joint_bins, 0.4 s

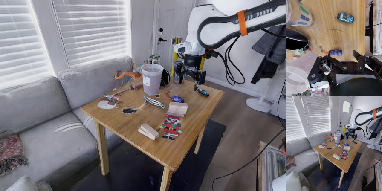R joints 5 -5 -13 -120 -2 115 -78, 520 -78 78, 1 0 -100, -95 31 -1, 88. Camera 339 587 433, 47 -71 -53, -83 -56 1

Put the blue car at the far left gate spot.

131 136 132 132 129 131 129 255
